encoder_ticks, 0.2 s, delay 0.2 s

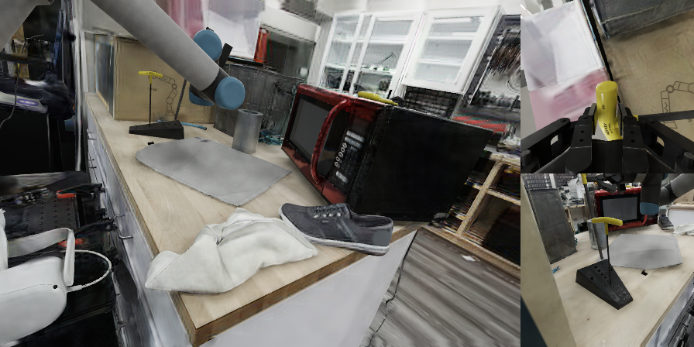R joints -181 -57 88 -211 -19 -251, 658 351 338, 35 94 0, -31 11 -94, 24. Camera 240 -592 301, 61 70 -37, 79 -58 18
-16,1404,3048,-358,1831,-803,24

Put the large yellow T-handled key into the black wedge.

6,1469,2972,-415,1855,-718,0
